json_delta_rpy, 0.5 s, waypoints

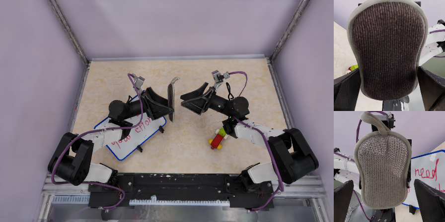R 260 -25 303, 28 91 31, 75 -1 -66, 88. L 243 32 285, 21 -95 25, -76 0 66, 82. Camera -167 8 956, 50 5 -87, 1 -100 -4

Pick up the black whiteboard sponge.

{"right": {"position": {"x": -2.8, "y": 42.2, "z": -1.0}, "rotation": {"roll": 4.8, "pitch": -0.2, "yaw": 4.0}}, "left": {"position": {"x": 0.7, "y": 0.9, "z": 4.3}, "rotation": {"roll": -0.1, "pitch": -0.4, "yaw": 0.4}, "grip": 0.70}}
